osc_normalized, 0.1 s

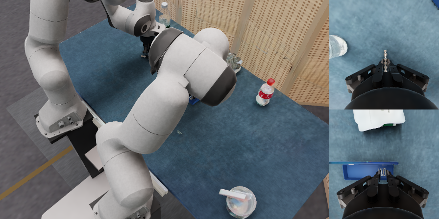R 489 -24 32, 7 1 -100, 4 -100 0, 18. L 490 321 24, -1 0 -100, -76 -65 0, 11. Camera -108 -572 1064, 35 45 -82, 78 -62 0

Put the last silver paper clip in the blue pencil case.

[-0.034, -0.020, 0.077, 0.012, 0.010, -0.150, 0.58, 0.000, -0.002, 0.000, 0.000, 0.000, 0.000, 0.99]
